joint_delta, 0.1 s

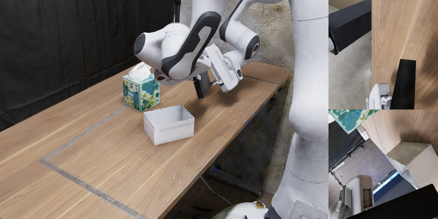R joints -30 27 21 -135 87 103 15, 478 -120 159, 20 98 -6, -65 9 -75, 67. L joints -5 17 -7 -124 -55 112 -40, 464 12 194, -34 -72 -60, 83 7 -55, 0. Camera -66 1006 701, 49 -72 -50, -83 -56 0

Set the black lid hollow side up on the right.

R466523487489504448389501 L482539487558536470487500
